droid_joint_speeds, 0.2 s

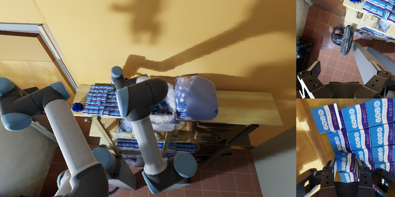R joints -153 -46 92 -152 -84 132, 581 259 27, 20 21 -96, -95 27 -14, 33. L joints -143 -117 116 -90 -91 18, 163 498 355, 2 0 -100, 33 -95 0, 85. Camera -151 -36 1126, 51 3 -86, 5 -100 0

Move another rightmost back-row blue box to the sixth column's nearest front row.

[0.01, -0.14, 0.03, 0.11, 0.00, 0.01, 1.00, 0.00, 0.00, 0.00, 0.00, 0.00, 0.00, 0.00]
